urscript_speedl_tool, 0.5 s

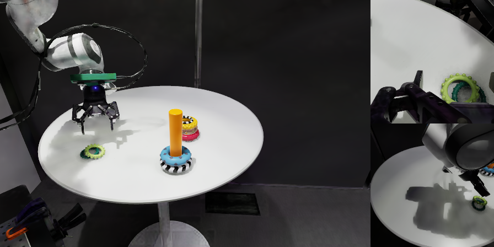R -294 397 655, 21 67 -71, -94 -7 -34, 87. Camera 482, 0 49 87, 100 1 0

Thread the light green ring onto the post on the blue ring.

speedl(in_tool([-0.042, 0.009, 0.008, 0.00, 0.02, -0.16]), a=5)
rq_move(1)
